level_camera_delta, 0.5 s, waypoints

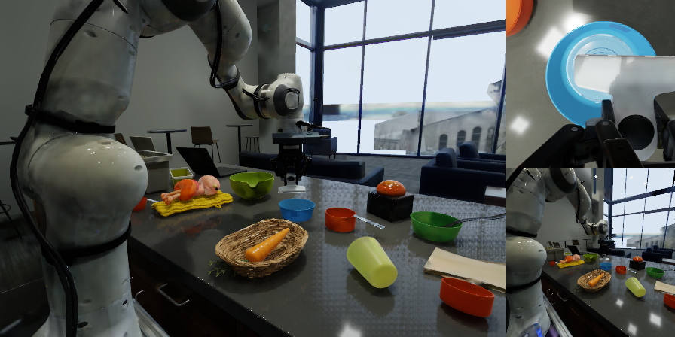R 120 232 862, 2 100 -1, -100 2 5, 32. Camera 342, 0 20 98, 100 2 0

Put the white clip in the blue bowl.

R518507512501495502468
